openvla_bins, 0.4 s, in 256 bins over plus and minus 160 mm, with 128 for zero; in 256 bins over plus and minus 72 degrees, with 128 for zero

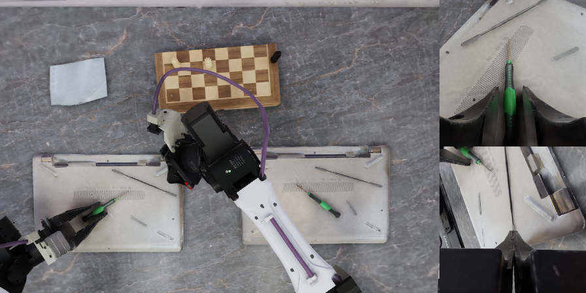R -109 68 675, -78 19 60, 37 -63 68, 0. L -281 149 707, 82 -52 25, 53 85 4, 26. Camera 739, 0 3 -100

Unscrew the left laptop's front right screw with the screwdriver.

128 128 128 128 128 128 0 128 127 128 128 128 128 0
